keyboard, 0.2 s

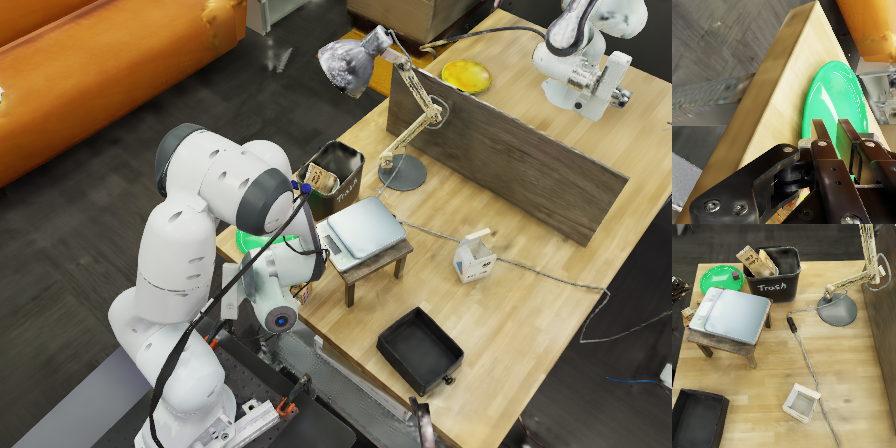R -217 1234 790, -30 57 77, 9 -78 61, 12. Camera 1295, 0 80 60, 100 0 0

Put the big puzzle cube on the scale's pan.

> d7 r17 s6 k6 q11 z17
